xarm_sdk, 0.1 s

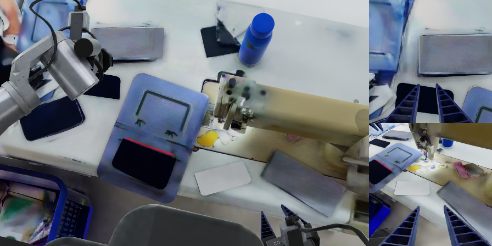R 208 -199 111, 71 41 -56, 50 -87 0, 45. L 480 292 58, 41 10 -91, 23 -97 0, 31. Camera 139 -15 1134, 21 5 -98, 21 -98 0
right.set_servo_cartesian([208.0, -199.1, 110.6, -179.6, -55.6, 29.7])
right.set_gripper_position(372)
left.set_servo_cartesian([479.5, 291.6, 58.0, 179.9, -24.8, 13.5])
left.set_gripper_position(251)

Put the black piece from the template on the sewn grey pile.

right.set_servo_cartesian([208.1, -199.2, 110.5, -179.5, -55.6, 29.6])
right.set_gripper_position(366)
left.set_servo_cartesian([462.0, 282.7, 59.5, 180.0, -24.8, 13.0])
left.set_gripper_position(263)
